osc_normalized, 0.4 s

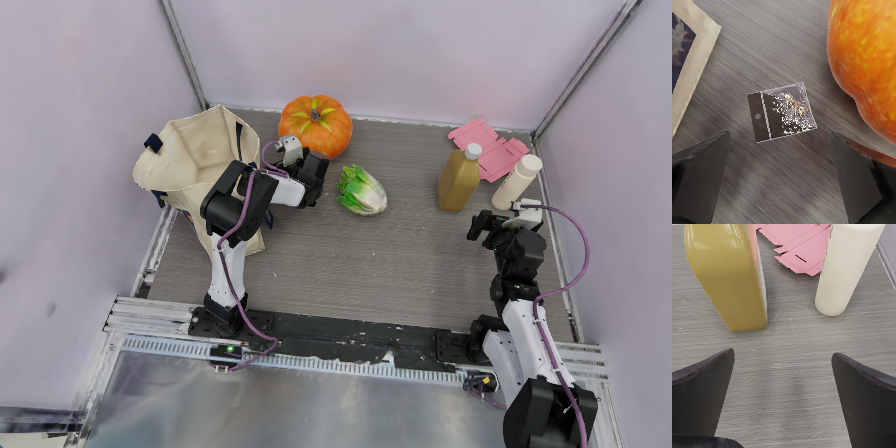R 293 -329 143, 97 -7 -22, -8 -100 -2, 87. L 453 239 48, 72 57 -38, 62 -79 -1, 86. Camera -196 45 929, 49 3 -87, 9 -100 2

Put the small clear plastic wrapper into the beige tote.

[-0.025, -0.022, 0.020, -0.002, 0.010, -0.012, -1.00, 0.002, -0.001, 0.002, 0.000, 0.000, 0.000, -0.98]
